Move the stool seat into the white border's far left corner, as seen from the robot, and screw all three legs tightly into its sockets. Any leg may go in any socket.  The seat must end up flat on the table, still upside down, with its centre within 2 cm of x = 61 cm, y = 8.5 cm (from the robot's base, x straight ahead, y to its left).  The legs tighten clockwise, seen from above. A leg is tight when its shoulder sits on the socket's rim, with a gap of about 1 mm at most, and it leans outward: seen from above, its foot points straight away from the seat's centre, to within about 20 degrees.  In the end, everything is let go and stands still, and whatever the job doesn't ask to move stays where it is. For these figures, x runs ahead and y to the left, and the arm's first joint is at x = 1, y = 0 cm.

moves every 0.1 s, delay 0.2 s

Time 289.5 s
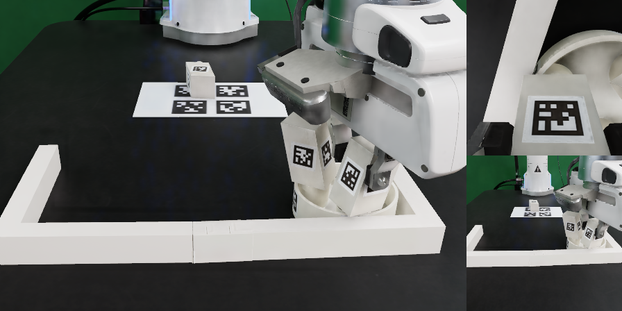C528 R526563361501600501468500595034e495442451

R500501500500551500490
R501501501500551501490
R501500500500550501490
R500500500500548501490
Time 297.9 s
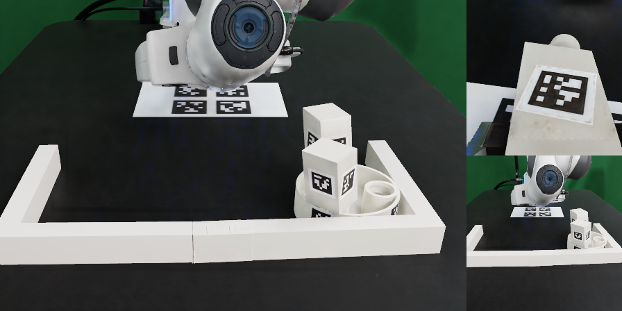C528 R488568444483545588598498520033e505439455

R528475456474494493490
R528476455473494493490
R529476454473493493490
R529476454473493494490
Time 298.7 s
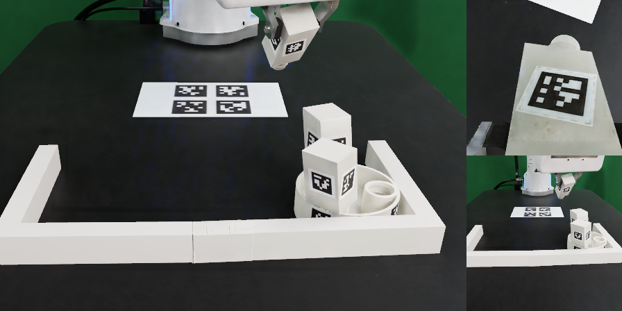C528 R515542402489597521591501541033e500417480

R531493448470492498490
R533500446469492499490
R526522456475493500490
R519537465480495500490
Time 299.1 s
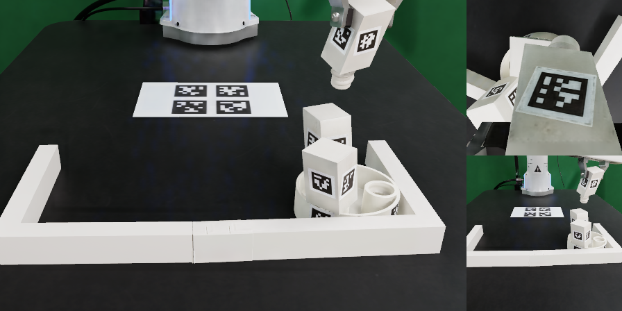C528 R529536380495597476586516548033e504418479

R508536481489498500490
R504527492496499500490
R499508499
hold
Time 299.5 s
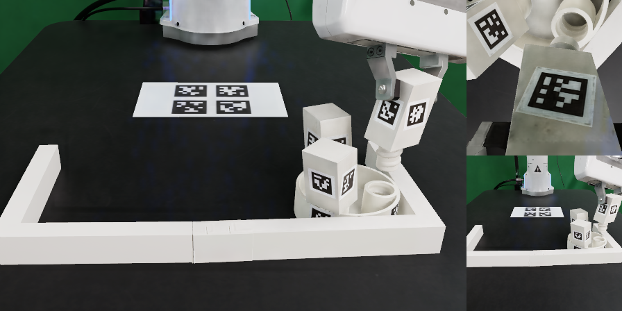C528 R536550369498589454583527548033e516430468

hold
hold
hold
hold
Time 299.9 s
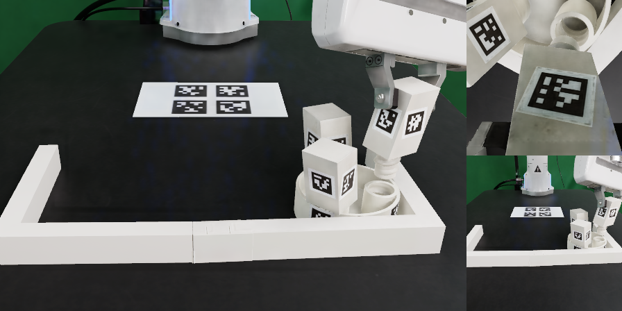C528 R536551369498589454583527548033e517431467

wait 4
R500505501
R499510502
R500515501
R500516499
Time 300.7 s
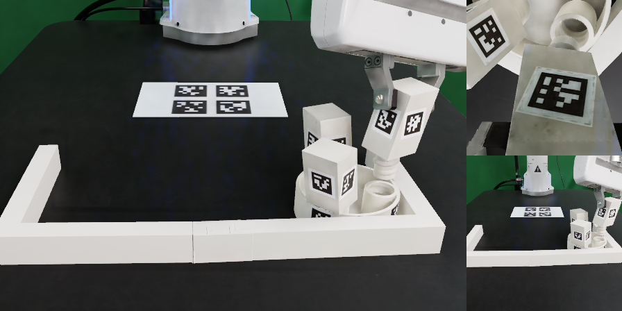C528 R536551369498589455583527548033e517431467

R501515498
R501514498
R500511499
R500507499
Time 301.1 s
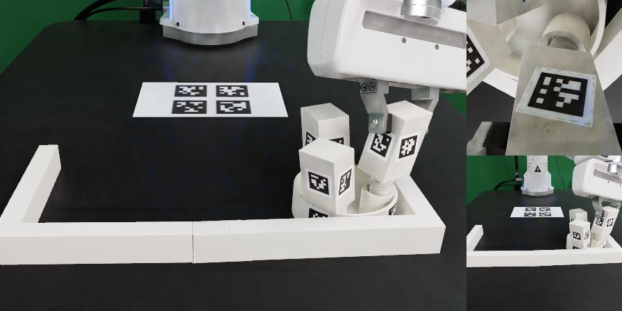C528 R536558369498589455583526549033e519435465

R500502499
hold
hold
hold
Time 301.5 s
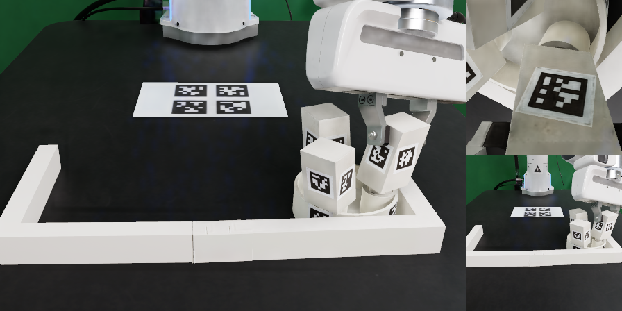C528 R536560369498589455583526549033e521437464

R500501499499505500490
R501501499499510500490
R502501499500518501490
R502501498501525501490
R501501498501528501490
R501501497500529501490
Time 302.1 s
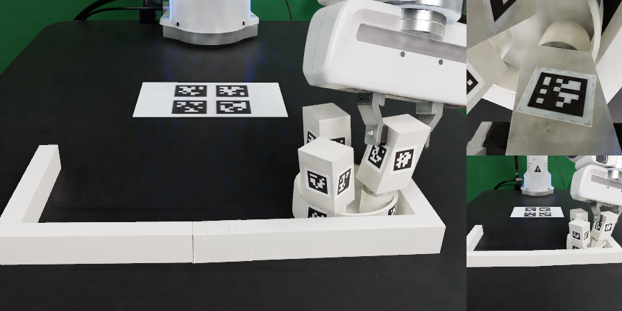C528 R536560369492589455590526535033e525438466

R499502497500529501490
R499502497500529501490
R499502498500529501490
R499502498501529501490
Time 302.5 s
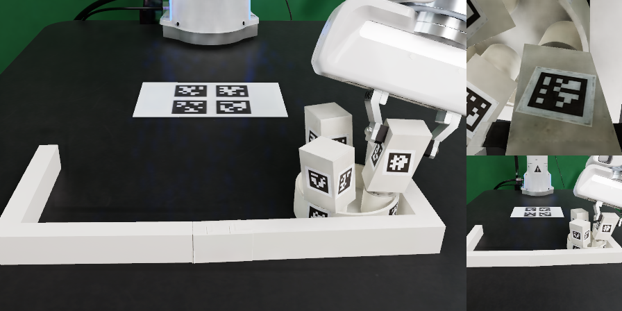C528 R536560368472589464596526489033e537443472

R499502498501528501490
R499502498501527500490
R499502498500520500490
R499502499501513500490
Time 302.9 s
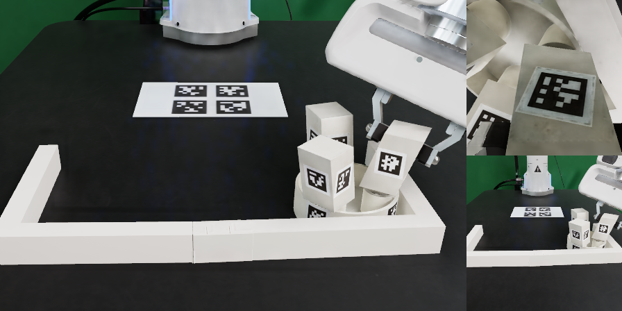C528 R535560367459589479583526450033e542448473

R500502500500506500515
R500502500501502500515
R500502500500500500513
hold
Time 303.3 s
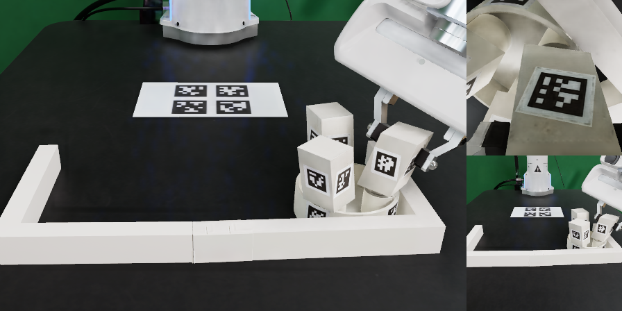C528 R535560366456589486574526438034e543451472

hold
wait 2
R502488499
R505476497
R504467497507486501500
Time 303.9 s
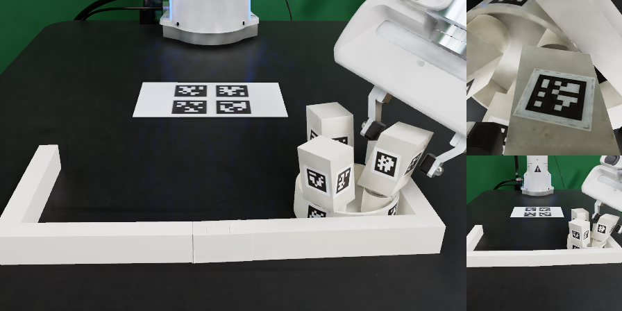C528 R535560366456589486574526438046e543450472

R502469499514473502500
R498484500519463501500
R497495501522455501500
R497502502521453501500
